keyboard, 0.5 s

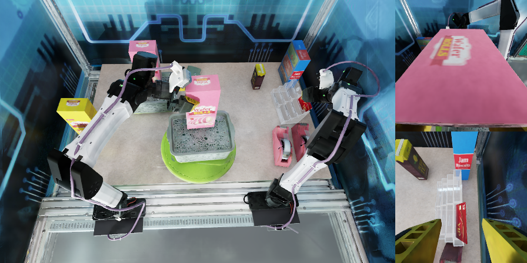R 524 766 617, -5 76 65, 100 -1 8, 60. L 5 580 455, 93 34 10, 11 0 -99, 61. Camera 931, 2 87 48, 100 -2 0

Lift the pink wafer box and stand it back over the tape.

R> a3 f35 L> a1 f22 s3 i1 j1 x11
